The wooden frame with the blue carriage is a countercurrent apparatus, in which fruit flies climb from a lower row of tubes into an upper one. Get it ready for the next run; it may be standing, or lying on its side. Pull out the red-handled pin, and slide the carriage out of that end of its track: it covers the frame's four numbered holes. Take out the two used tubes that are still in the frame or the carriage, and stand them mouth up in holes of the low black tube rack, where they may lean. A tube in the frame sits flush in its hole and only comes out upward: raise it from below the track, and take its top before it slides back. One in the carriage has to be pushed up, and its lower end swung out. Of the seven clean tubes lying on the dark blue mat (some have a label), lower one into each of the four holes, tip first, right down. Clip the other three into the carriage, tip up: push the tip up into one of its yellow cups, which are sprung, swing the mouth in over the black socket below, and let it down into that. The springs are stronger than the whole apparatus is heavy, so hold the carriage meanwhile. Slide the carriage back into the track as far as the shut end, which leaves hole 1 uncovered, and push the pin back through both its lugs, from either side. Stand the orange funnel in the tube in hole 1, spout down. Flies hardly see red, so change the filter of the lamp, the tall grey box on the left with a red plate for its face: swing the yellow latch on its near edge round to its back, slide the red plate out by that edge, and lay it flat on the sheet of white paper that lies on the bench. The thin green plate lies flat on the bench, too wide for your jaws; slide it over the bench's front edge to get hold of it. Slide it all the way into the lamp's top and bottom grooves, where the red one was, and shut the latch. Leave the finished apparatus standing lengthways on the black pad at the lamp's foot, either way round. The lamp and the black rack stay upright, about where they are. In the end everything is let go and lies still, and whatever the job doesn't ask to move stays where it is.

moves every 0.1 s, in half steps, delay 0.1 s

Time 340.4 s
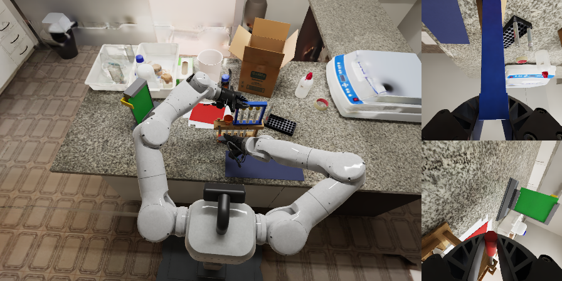C558 R515739402429549550443418500013e615671324 L551702425589545500500500600020e450666358

R501502514 L498520498
R501502512 L498520498
R501502514 L498520498
R501502514 L498520498
R501502514 L498520498
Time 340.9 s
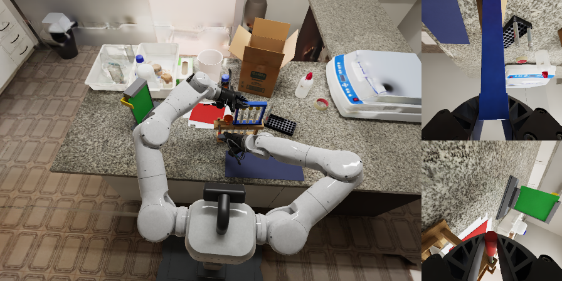C558 R514739405429549550443418500013e614671326 L551702425589545500500500600020e450666358

R501502514 L498520498
R501502514 L498520498
R501502514 L498520498
R501502516 L498520498
R501502514 L498520498
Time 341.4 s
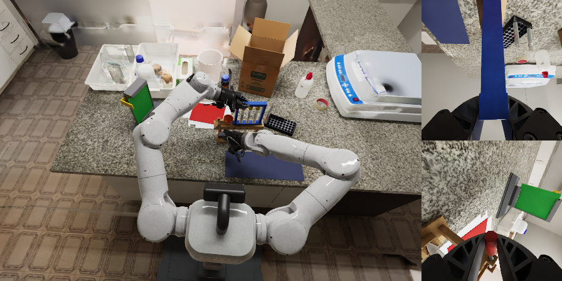C558 R514739409429549550443418500013e612671327 L551702425589545500500500600020e450666358

R501502514 L498520498
R501502514 L498520498
R501502514 L498520498
R501502514 L498520498
R501502514 L498520498
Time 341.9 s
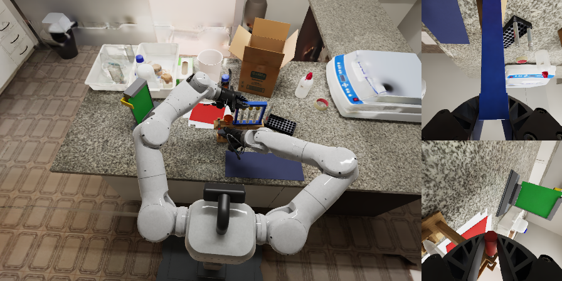C558 R514739412429549550443418500014e611671329 L551702425589545500500500600020e450666358

R501502514 L498520498
R501502514 L498520498
R501502516 L498520498
R501502514 L498520498
R500502508 L498520498
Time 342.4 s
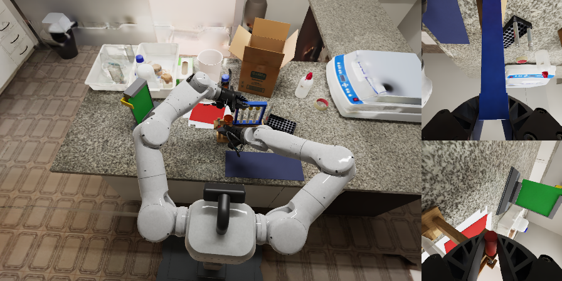C558 R514739415429549550443418500014e610671330 L551702425589545500500500600020e450666358

L498520498
L498520498
L498520498
L498520498
L498520498
L498520498
R500500500 L498520498
L498520498
L498520498
L498520498
R500500500500500500518 L498520498
R500500500500500500518 L498520498
R500500500500500500513 L498520498
L498520498
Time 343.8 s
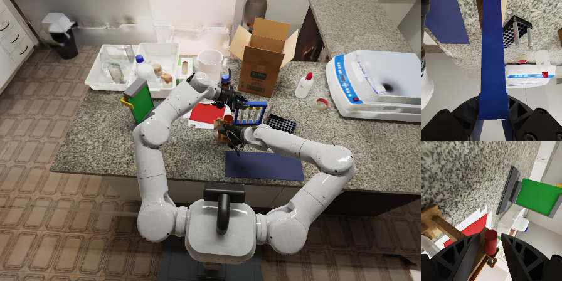C558 R514738416429549550443418500029e610671330 L551702425589545500500500600020e450666358

L498520498
L498520498
L498520498
R521486485 L500514498
R543470470 L500510500498500502490
R554464463 L500504500500500500490
R552464463 L500500500
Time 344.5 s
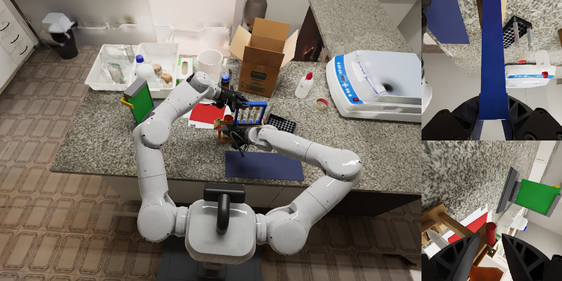C558 R520735412429549550443418500030e614671325 L551702425589546500500500600020e450666358

R552464463 L500490500
R552462463 L500482500
R531478478 L498466500
R508492494 L498454502
R500502496 L478456509502492498490
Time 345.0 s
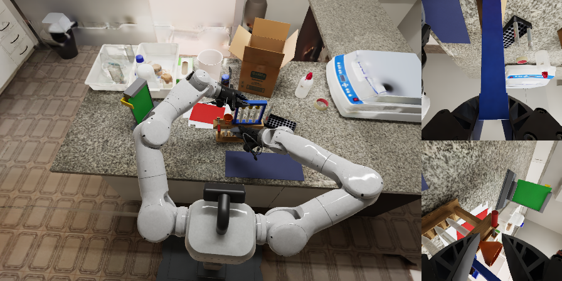C558 R530727405429549551443418500030e623671311 L550699425589546500500501600020e450665357

L461466512502488498490
L439478519502484498490
L431486523500482498490
L443492517500486498490
L445490517502486498490
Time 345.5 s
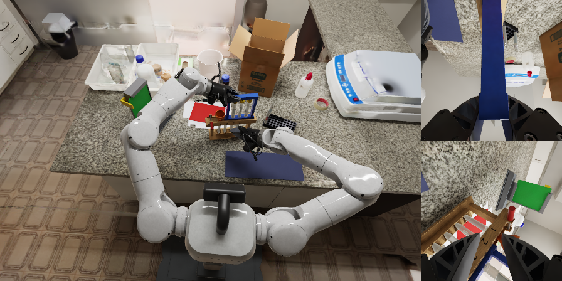C558 R530727404429549550443418500030e623672311 L538695429588546510488500599020e441661353

L437492517500484500490
L443490517500486500490
L445490517502486500490
L437492519502482500490
L443492519502486498490
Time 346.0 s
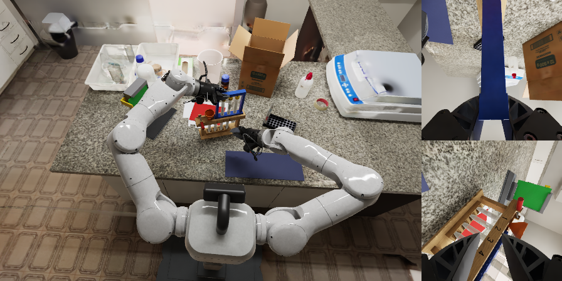C558 R530727404429549550443418500030e623672311 L524694433586546522475500597020e431659349

L445490517500486498490
L437492519500484500490
L445490517502486500490
L445492517502486500490
L437494517500484498490
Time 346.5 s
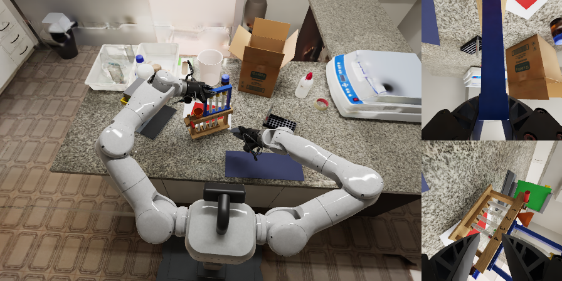C558 R530727404429549550443418500030e623672311 L511694438583546532464500593020e423659344

L443492517502486498490
L445492517502486500490
L437492519502482500490
L445492517502486500490
L447490515500486500490
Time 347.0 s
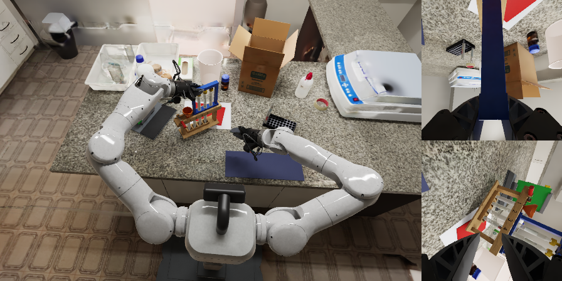C558 R530727404429549550443418500030e623672311 L495694443577546544450500587020e416660339

L437490519500484500490
L445490517502486498490
L443492517502486498490
L437492517502484500490
L445492517502486500490
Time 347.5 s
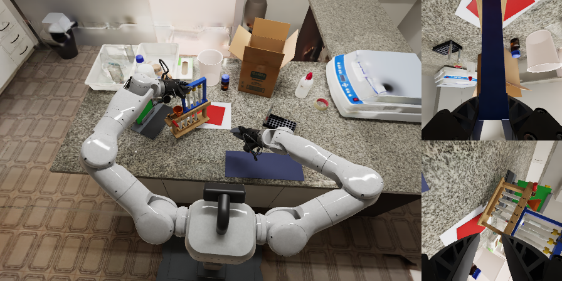C558 R530727404429549550443418500030e623672311 L480693447571546553440501580020e412661335

L445490517502486500490
L435492519500482500490
L443492517502484500490
L445492517502486498490
L437492519502484498490
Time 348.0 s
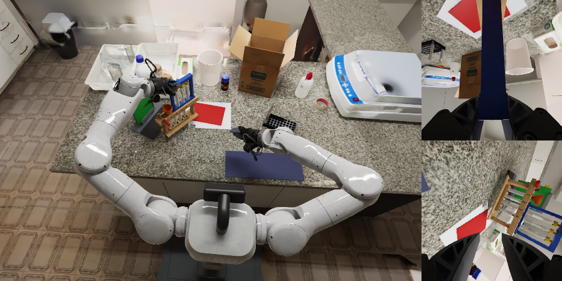C558 R530727404429549550443418500030e623672311 L466693451563546563429500571020e408662331

L443492517502486500490
L445492517500486500490
L435492519500484500490
L443492517502486500490
L445492517502486500490
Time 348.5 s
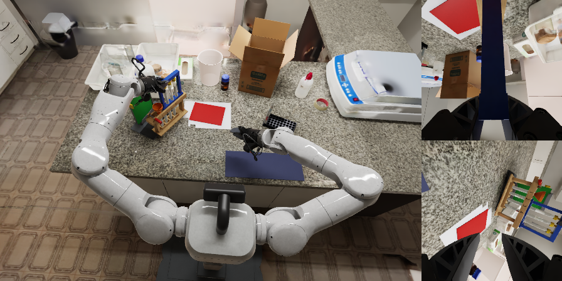C558 R530727404429549550443418500030e623672311 L451692455554546570421501561020e406664330

L441492517502484500490
L443492517502484500490
L455494512500488498490
L461496512500490498490
L465500512502492500490
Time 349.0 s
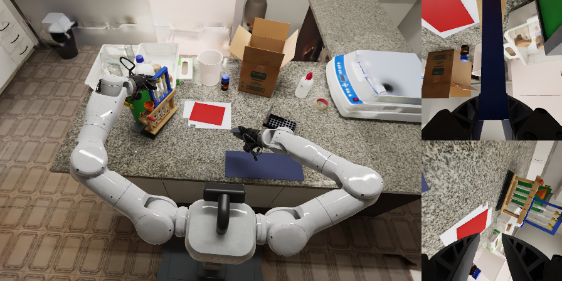C558 R530727404429549550443418500030e623672311 L438692459546546576414501551020e405665329

L472502509500492500490
L478500507500494500490
L486504503
L492508502
L496512502
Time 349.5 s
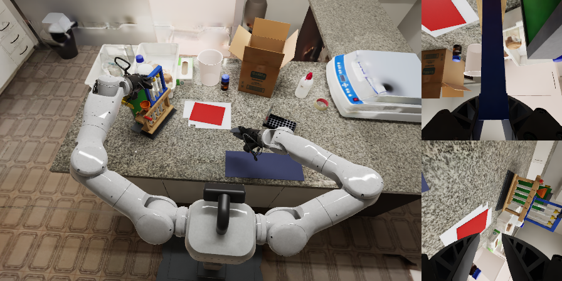C558 R530727404429549550443418500030e623672311 L432693461542546578412501547020e405665329

L498510502
L496512500500498500490
L496510500
L498504500
hold
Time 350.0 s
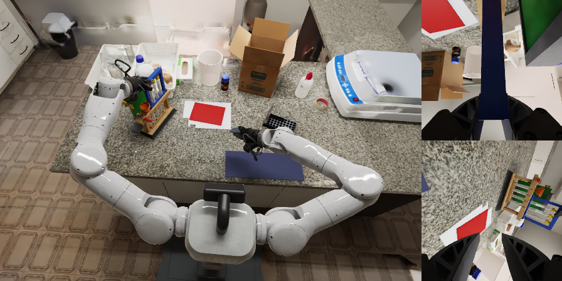C558 R530727404429549550443418500030e623672311 L432695461541546579411501546020e404666329

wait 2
L500508500
L500516500
L498520498
L498518500
L498512500
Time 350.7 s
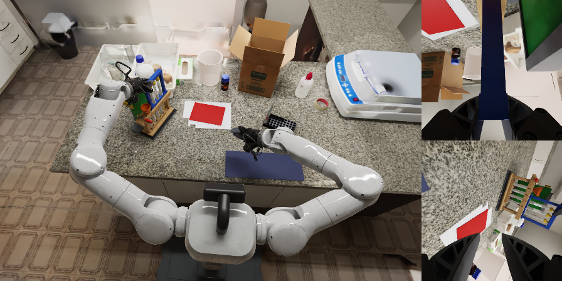C558 R530727404429549550443418500030e623672311 L431698461541546579411501546020e404667329

L500510500
L500510500
L498512500
L498510498
L498508498
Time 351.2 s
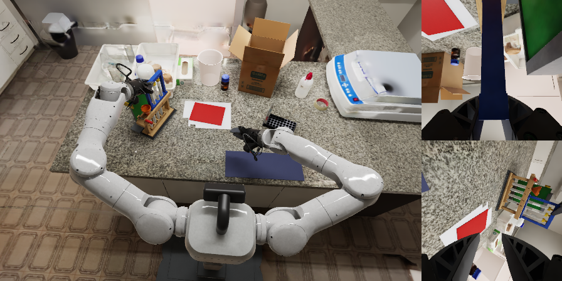C558 R530727404429549550443418500030e623672311 L431700461542545579411501546020e403668329

L500508502500502500490
L502508504502502500490
L502508504504500498490
L502508504
L502510502
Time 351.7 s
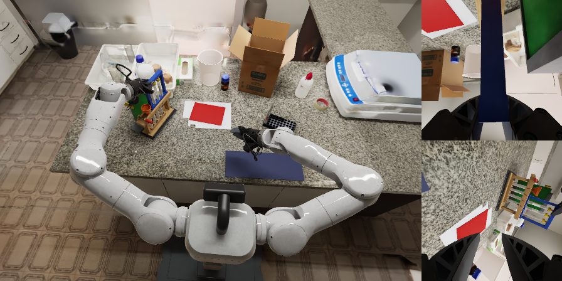C558 R530727404429549550443418500030e623672311 L432699462543542580412500547020e403669329

L502510502
L502510500
L500510500
L500510500
L500510500
L500510498
L500510498
L500510498500500500531
L500510498500500500531
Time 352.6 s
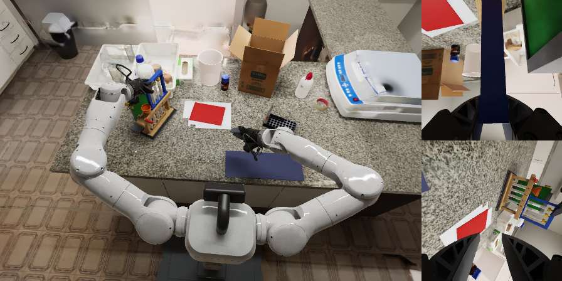C558 R530727404429549550443418500030e623672311 L432699462543541580412501547023e403669329

L500510498498500502524
L500506500498500502506
hold
hold
hold
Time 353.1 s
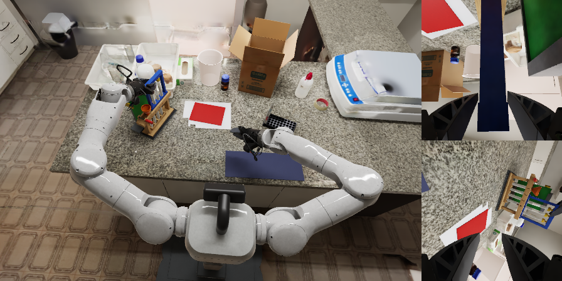C558 R530727404429549550443418500030e623672311 L432701462543542580412500547050e403669329

L496482490
L489464481
L487448479
L489446479
L489448477
L489448477
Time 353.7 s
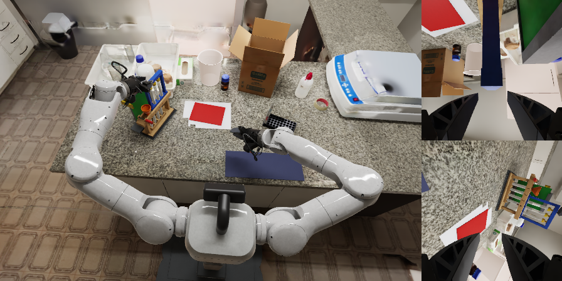C558 R530727404429549550443418500030e623672311 L429692457542543580412500547050e401667325

L493466486
L498484496
hold
hold
hold
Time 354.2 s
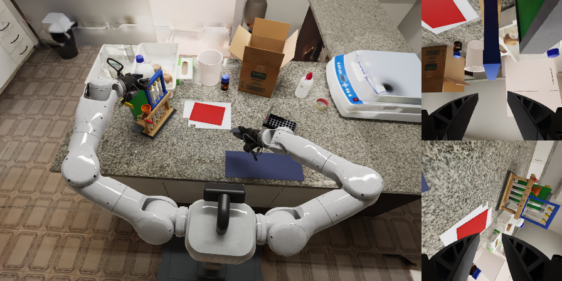C558 R530727404429549550443418500030e623672311 L428687455543542580412500547050e400667323

hold
hold
hold
hold
hold
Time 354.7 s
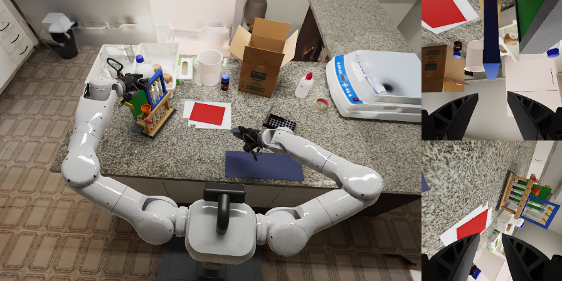C558 R530727404429549550443418500030e623672311 L428687455543542580412500547050e400667323

hold
hold
hold
hold
